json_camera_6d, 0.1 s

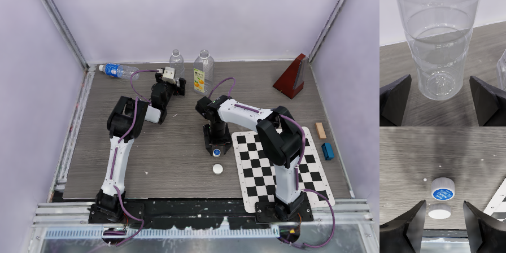R 112 99 996, 5 54 84, 99 -11 2, 50. L -65 -224 1170, 33 -82 48, 95 27 -19, 80. Camera 949, -3 -50 -87
{"right": {"position": [0.112, 0.099, 0.996], "rotation": [-0.101, -0.832, 0.546, 0.994, -0.109, 0.017], "gripper": 0.050}, "left": {"position": [-0.065, -0.224, 1.170], "rotation": [-0.025, -0.510, -0.860, 0.945, 0.268, -0.186], "gripper": 0.080}}

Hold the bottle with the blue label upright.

{"right": {"position": [0.089, 0.033, 0.936], "rotation": [0.253, -0.839, 0.482, 0.952, 0.305, 0.032], "gripper": 0.056}, "left": {"position": [-0.087, -0.202, 1.125], "rotation": [-0.145, -0.535, -0.832, 0.946, 0.172, -0.276], "gripper": 0.082}}
